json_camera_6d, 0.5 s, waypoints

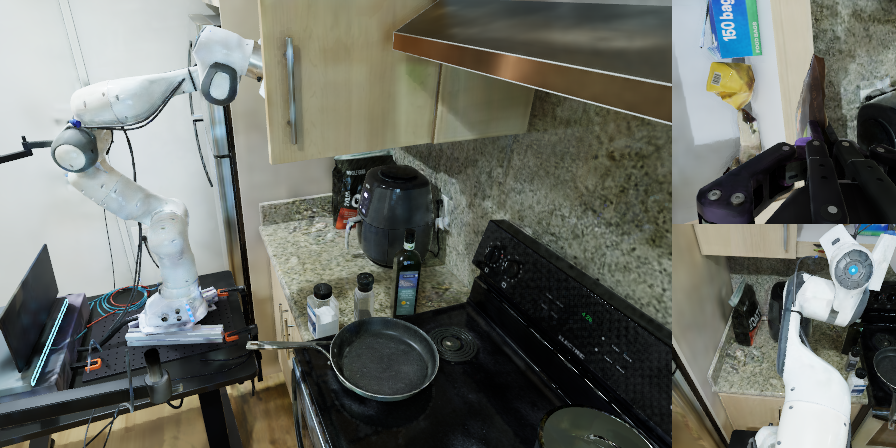R -20 -367 1166, 92 24 32, -37 82 45, 5. Camera 920, 0 -88 -47
{"arm": {"position": [-0.020, -0.367, 1.166], "rotation": [0.160, 0.527, -0.835, -0.368, 0.817, 0.445], "gripper": 0.005}}

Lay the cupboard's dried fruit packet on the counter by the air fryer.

{"arm": {"position": [-0.060, -0.216, 1.317], "rotation": [-0.215, 0.499, -0.839, -0.706, 0.515, 0.487], "gripper": 0.000}}
